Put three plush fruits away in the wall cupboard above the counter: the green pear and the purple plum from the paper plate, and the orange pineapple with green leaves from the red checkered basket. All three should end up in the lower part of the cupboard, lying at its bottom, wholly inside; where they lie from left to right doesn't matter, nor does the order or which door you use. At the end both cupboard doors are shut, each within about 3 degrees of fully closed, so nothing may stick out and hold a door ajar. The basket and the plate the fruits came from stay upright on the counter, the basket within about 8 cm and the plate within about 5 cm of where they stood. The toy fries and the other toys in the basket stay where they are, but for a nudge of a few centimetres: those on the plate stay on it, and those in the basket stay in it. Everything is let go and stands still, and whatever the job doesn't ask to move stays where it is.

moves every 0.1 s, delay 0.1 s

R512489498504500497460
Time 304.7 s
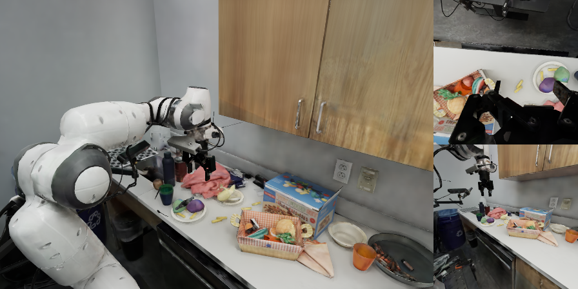C523 R482629464498600499422499562088e422565360

R524477496508500494460
R543459492515499489462
R557445487519498485472
R564436483521498482481
R566434481522498481491
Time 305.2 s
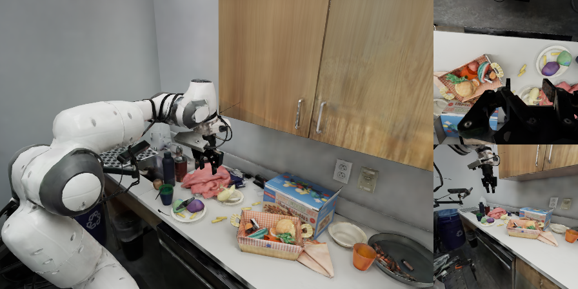C523 R494619464507599514422497562053e420565356

R565435481522498480500
R564437482522498481500
R563438483522498481500
R562439485522498482500
R562439487523498483500
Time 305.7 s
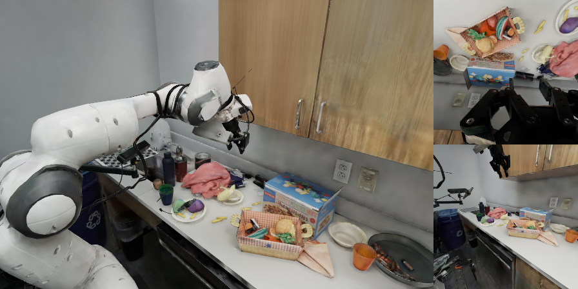C523 R520593458530586542421499561048e417567348

R562438487523498483500
R562437488523497483500
R562435490522497483500
R557438494520497484500
R554443497519497485500
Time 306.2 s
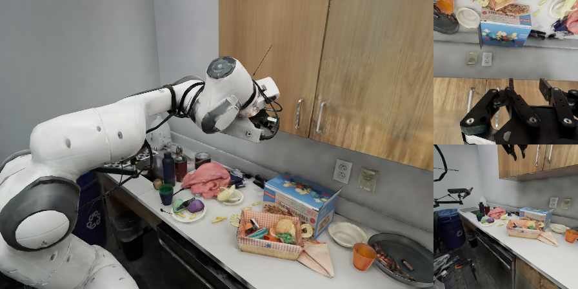C523 R544571450547561564420498560048e419567345

R544454501515497488500
R536463503511498490500
R523475505507498493500
R513483507504498495500
R507488507502499497500
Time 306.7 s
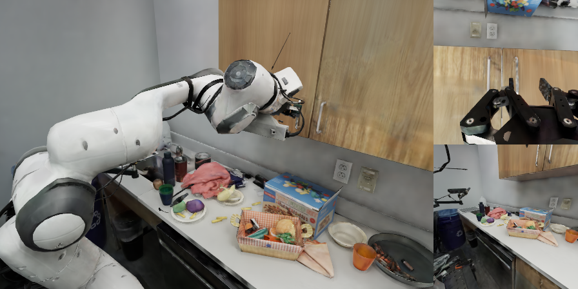C523 R557558448552544573419499559048e426566345

R505491506
R504492504
R504492504
R503494504
R503496502
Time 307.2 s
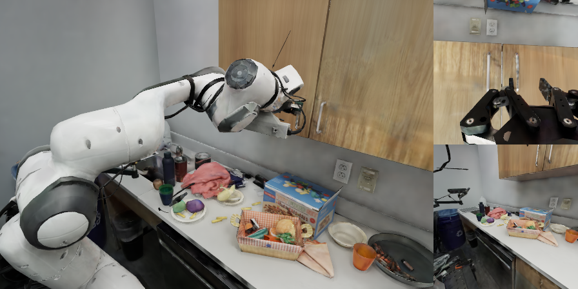C523 R558556449552543574419500558048e427566346

R502498501
hold
hold
hold
hold
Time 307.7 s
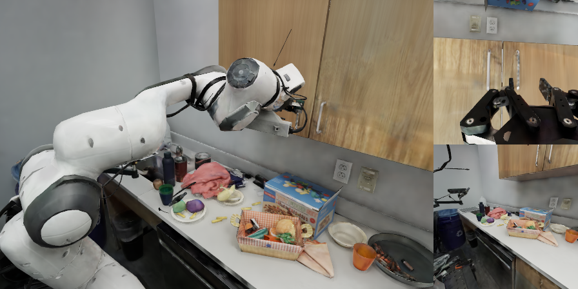C523 R559555450553542574419500558048e428566348

R510507512
R521514524
R533521538
R541526546
R538523543
R533518537
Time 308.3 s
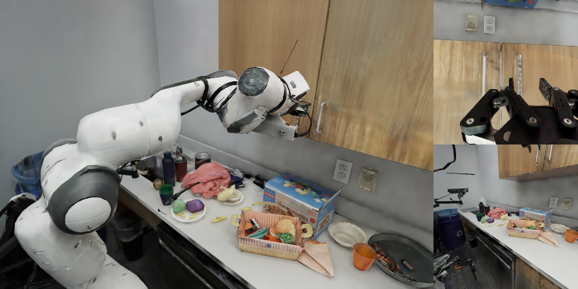C523 R566562459552542575418499557048e434565354

R522508522499501499460
R513500510500500499460
R506496502500500500460
R502495498501500500463
R500497497500500500472
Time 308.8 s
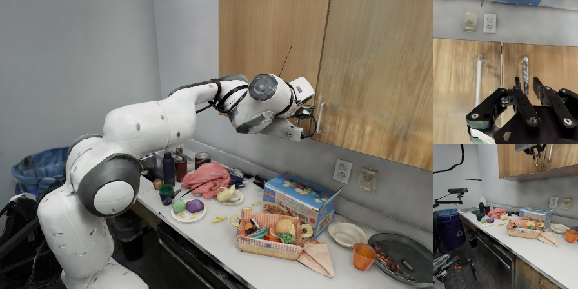C523 R573566467552542574418500558023e440565363

R500499498500500501482
R499501499500500501491
R499501499500500501491
R499501499500500501491
hold
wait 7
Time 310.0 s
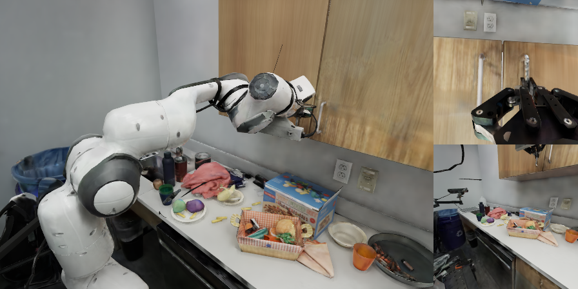C523 R573565467552542574418500558009e440565363

R487501488500503500491
R474501477500505500491
R458501465500509500491
R444501456500511499491
R433500452500512498491
R427500452500512497491
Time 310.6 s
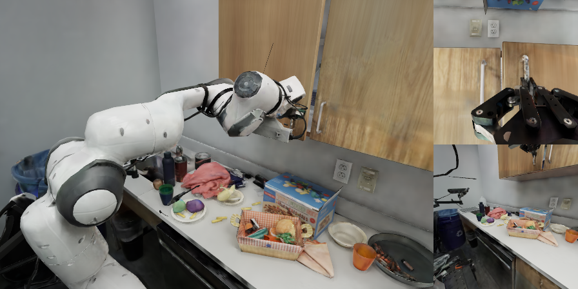C523 R564565460557544569423498564009e432565355

R423500455500512497491
R422500459500512496491
R421500464500512495491
R421500468500513495491
R420499473499513495491
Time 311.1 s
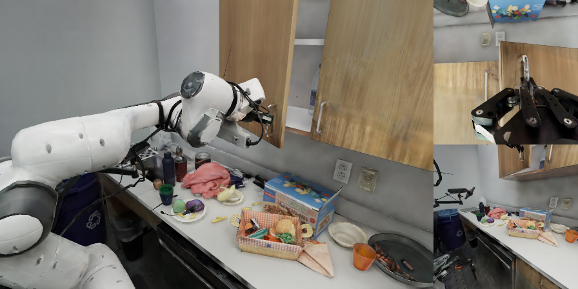C523 R540565447566545560434497575009e406570343

R419499477499513496491
R419499482499513496491
R420499486499513495491
R421499491499513495491
R423499494499513495491
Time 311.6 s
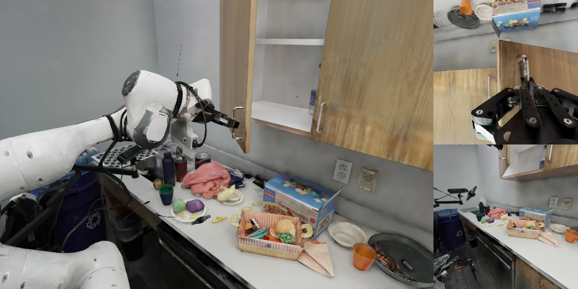C523 R512565440574545549446497584009e380585341

R424499499499513495491
R427499502499514495491
R429499506499514495491
R432499509499514495491
R435499513498515496491
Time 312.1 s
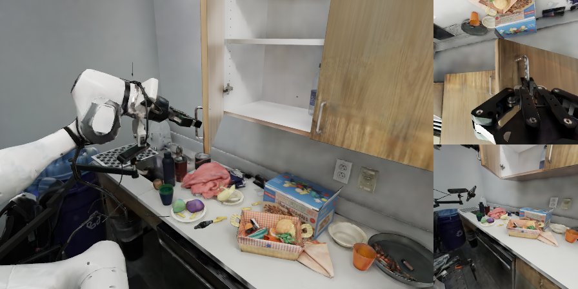C523 R483565442581544539458497591009e363602343

R437499515498515497491
R439499519498515498491
R440499521498515498491
R441499525498515498491
R441499528498515498491
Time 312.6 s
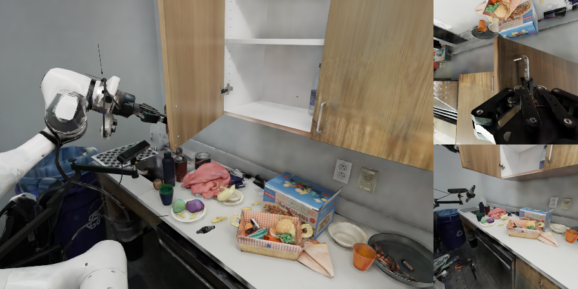C523 R458565451587543525473498596009e356612351

R441499533498515499491
R441499536498515499491
R443499539498514500491
R444499542498512501491
R453499537498509502491
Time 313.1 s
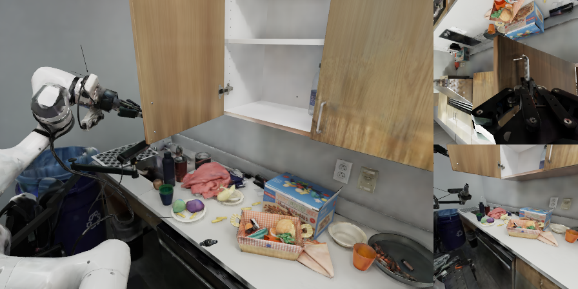C523 R439565464591540509491499600009e354614367

R460499532498507503491
R472499521499503503517
R481499512499500504517
R487500506499498504517
R493499507500497503509
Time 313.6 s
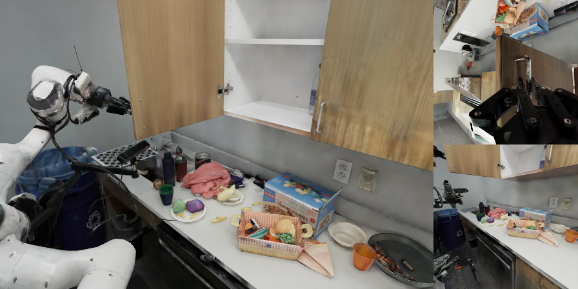C523 R428565472592540499501500600021e356614380

R499499508500497503500
R502500508500498503500
R502500508500498502500
R501501507
R500501505
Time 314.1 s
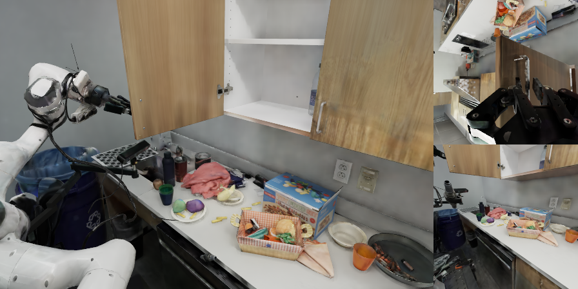C523 R427565473591542501499500600026e356612379

R499501503
hold
hold
hold
hold
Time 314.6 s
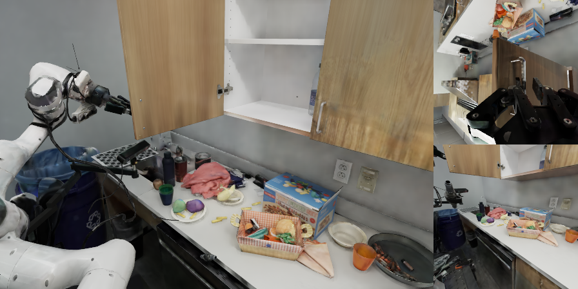C523 R427565474590543502498500600026e357611379

R502499499
R502499499
R502499499
R502499499
R502499498
R502500498
R502500498
R501499498
R500499498
R500499498
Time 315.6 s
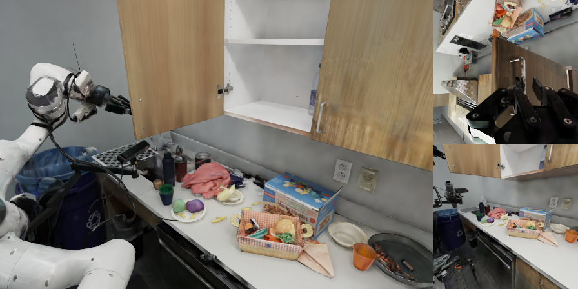C523 R427565474591542502498500600026e357611379

hold
hold
hold
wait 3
R484492499
R469485498
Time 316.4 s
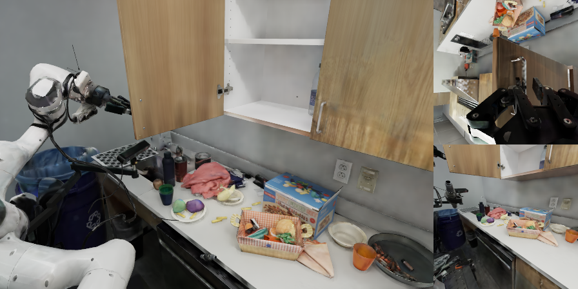C523 R427565474591542501499500600026e357611379

R458481489499497502500
R455480481498496504500
R469486462497490508500
R483494446495485511500
R498504428494480514500
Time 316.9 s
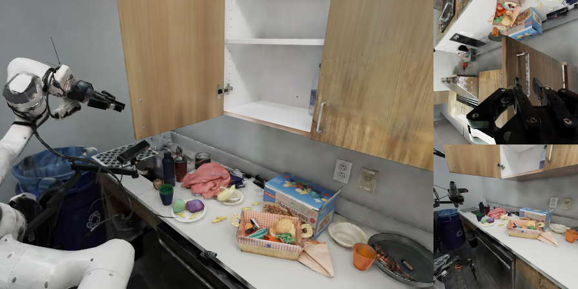C523 R415558467591541506494499600026e357611373

R508514416493476516500
R514519412493473516500
R517523411493472515500
R521529415493473514500
R524534419493475514500
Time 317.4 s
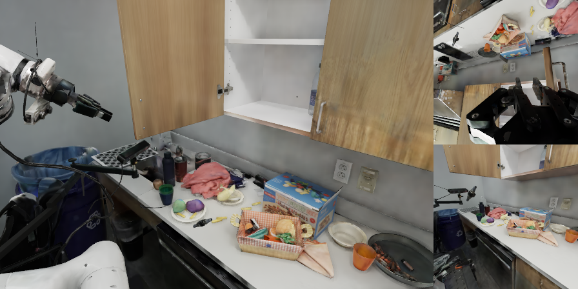C523 R418559435576559527466501594026e360610340

R530544436493479513540
R534553450493483513540
R541566473493490512540
R546574491493495512540e515518471
R549578510493500510540e509510484
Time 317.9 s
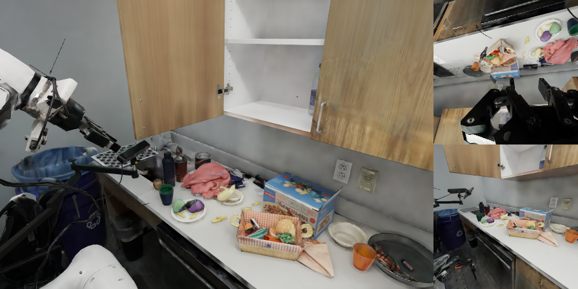C523 R430575414555574537446497584050e371615314

R550578522494502509534
R549577528494504509525
R548575530495505509516
R547574533496506510507
R546573535496507511500
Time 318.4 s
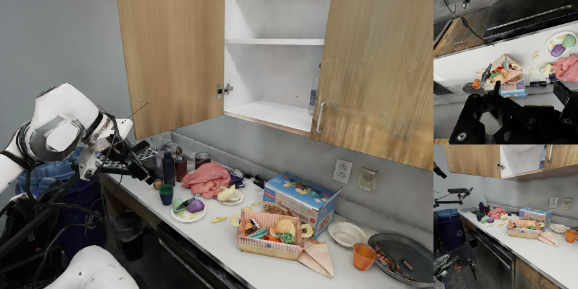C523 R450605421548583529450499586088e373615312

R546573537496508512500
R546572538496508513500
R547572539496508513500
R547572539496508514500
R547572540496508514500
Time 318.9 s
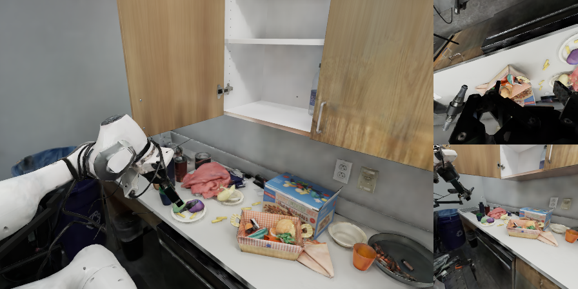C523 R469633432540589520457499590088e375601322

R547572541496509514500
R546572546496509515500
R544573550496509515500e575427590
R537571561497509515500
R532567571497509514500
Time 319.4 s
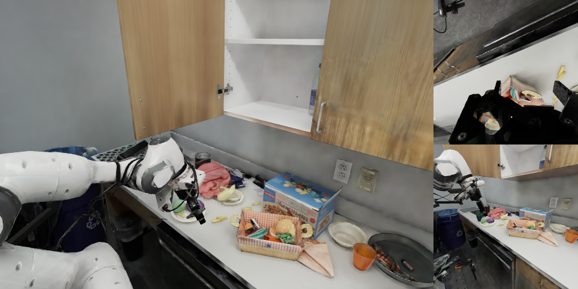C523 R486660443531594512465500594088e389578345

R520558584498508512500
R510551593500508510500
R495539600502507508500
R485529602503506507500
R474517602505506505500
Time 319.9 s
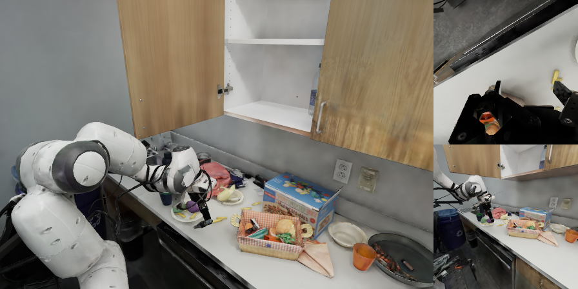C523 R489681469525597507471501596088e418566372

R469508600506506504500
R469503591505506504500
R471502581504506504500
R478501565502506504500
R485502552501505503500
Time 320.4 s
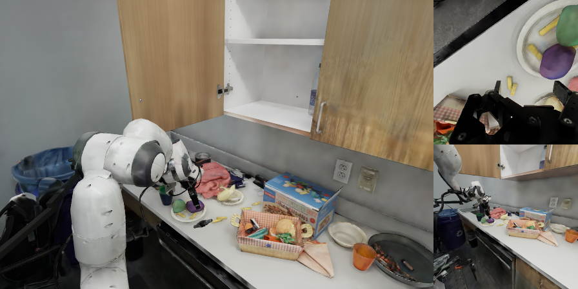C523 R476684499525596512473495596088e442569385

R495501533500505502500
R503500519499504501500
R508499510499504501500
R510497505499504500500
R509496503499504500500
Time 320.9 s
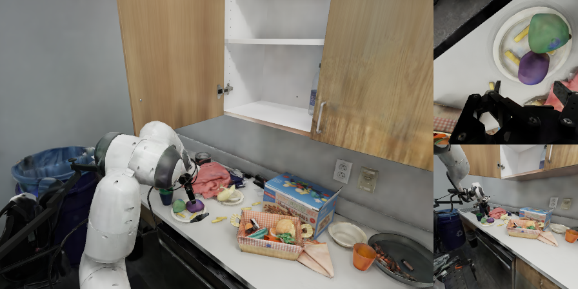C523 R470686511523596514474492596088e451574393

R509496503499504500500
R507497503499503500500
R504498502
hold
hold
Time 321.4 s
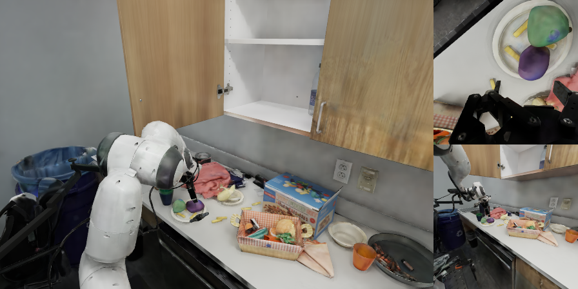C523 R473684511523596512477493597088e452574393

hold
hold
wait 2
R496509509498502499500
R492518519496503499500
R490530527495504499500
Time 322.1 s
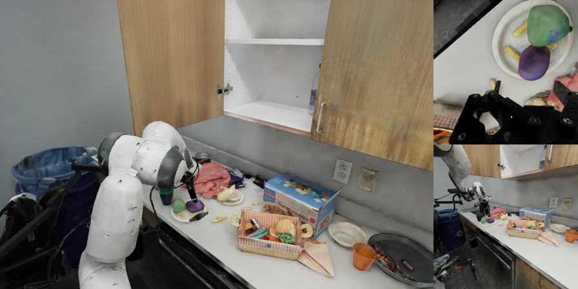C523 R472685512524596511478495597088e453575395

R491541532495504500500
R498545527496503501500
R504544520498502502500
R508537514
R509529510
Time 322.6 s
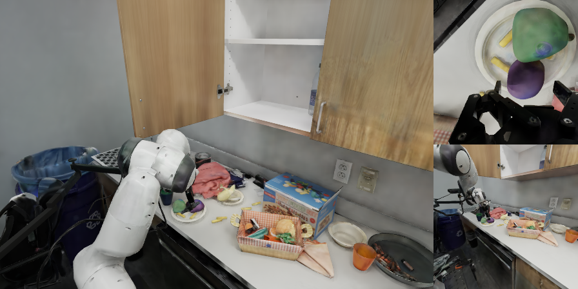C523 R470699519526596504482501598088e458584407

R505518507
R501510506
R498504504
R497500502
R498498502502499500460
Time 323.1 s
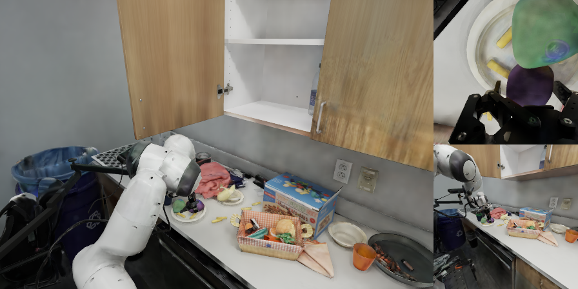C523 R473706519526597502483502599088e461589410

R498498502502499500460
R498498502502500501460
R498498502502500501460
R498498502502500501460
R498498501502499501460
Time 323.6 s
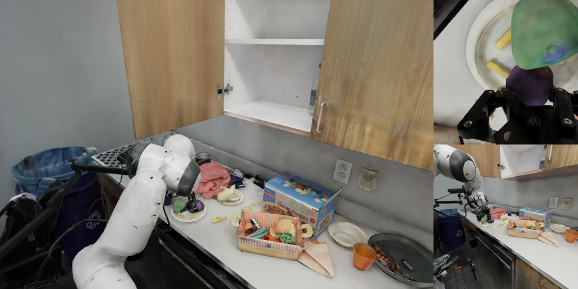C523 R473706520526597503483502599058e461589410

R499498501502499501460
R499499500502500500460
R499499498
R499499497
R500499496
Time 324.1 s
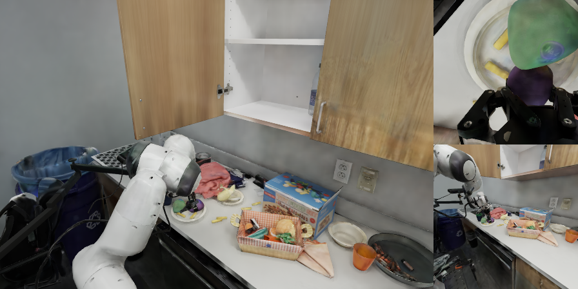C523 R472706521525597505483500598058e461589410

R500498496
R503482496
R506466497500499499490
R513450489500496498490
R518440478499492496490
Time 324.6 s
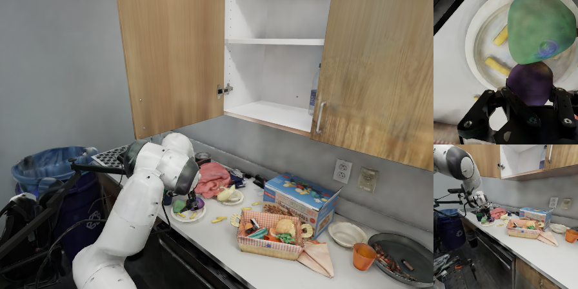C523 R473702521527596507482498598058e459586408

R518446471498491496490
R516456469498491495490
R508474475498493498490
R501488484498495500490
R497497491498497502490
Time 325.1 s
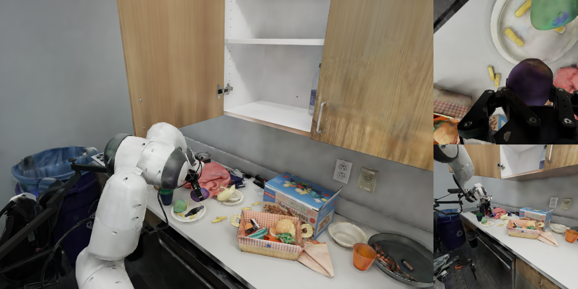C523 R480685514533594509475499597058e453577398

R495501497499498503490
R495501499499498503490
R496500500499498503490
R498499501499498503490
hold
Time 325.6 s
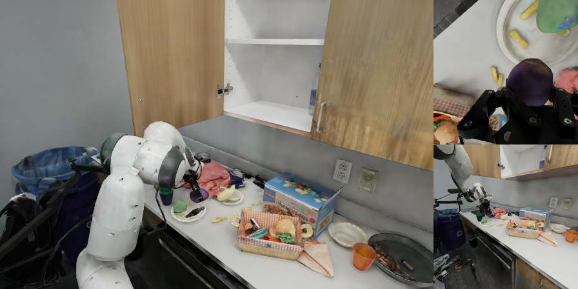C523 R479685512532594509473500596058e452576396

hold
R500500502
R499500502
R499500502
R500500502
R500500502
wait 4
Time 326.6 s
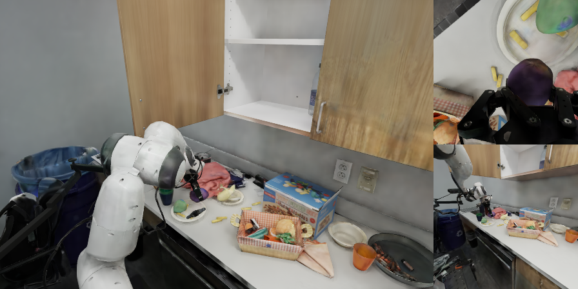C523 R479684513531595509472500596058e452576396

R508498486502497495490
R515495470504495491490
R528486447507490483490
R539477426510486476490
R545462414511484473490
R545451408511483472490
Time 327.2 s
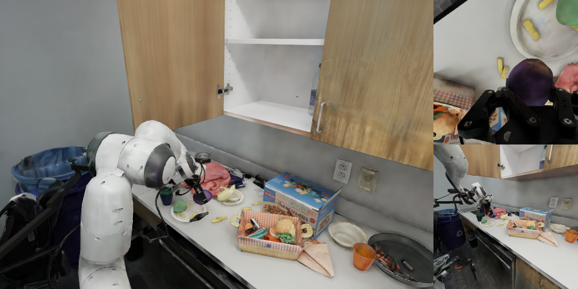C523 R486682505539590520462495592058e444571387

R542435415510482473490
R538425425509482475490
R530416443508483480490
R523411458507483485490
R514409476506484490490
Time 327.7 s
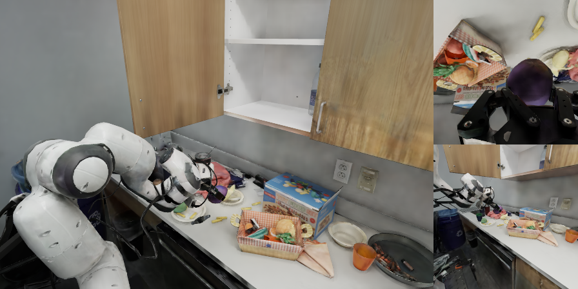C523 R504658482554573541442498581058e420565366

R509410489505484494490
R507413497504484496490
R509413501502484497490
R511413504502485498490
R513412505502485498490
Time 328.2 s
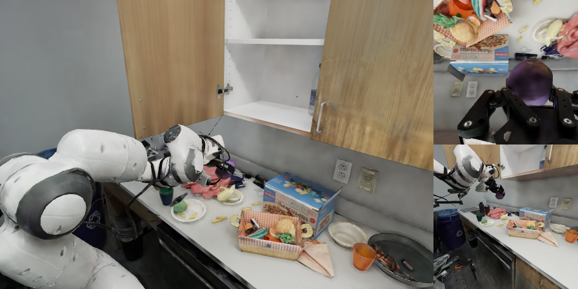C523 R512623478551565556427499569058e420567346

R514412506502485498490
R515412507502485498490
R517412511502485498490
R519413515502485498490
R524419529502486498490
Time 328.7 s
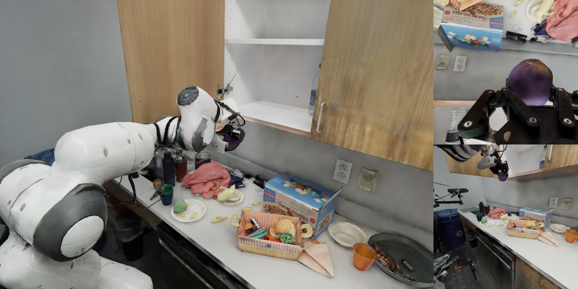C523 R517592480543562566417499556058e428568339

R529425542501487498490
R534443562500490498490
R537456577499492498490
R539476590499496497490
R540489597498499496490
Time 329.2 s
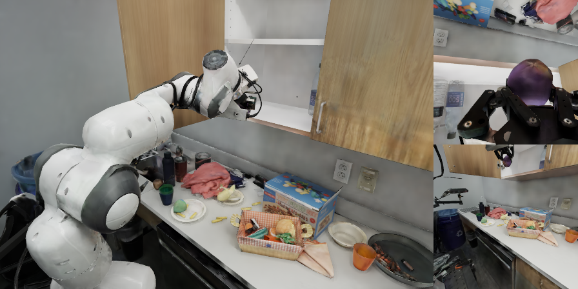C523 R526565494530558576408496540058e439566355

R540498599498501496490
R540502599497502496490
R539509588497502496490
R539515577497503495490
R534519556498503496490
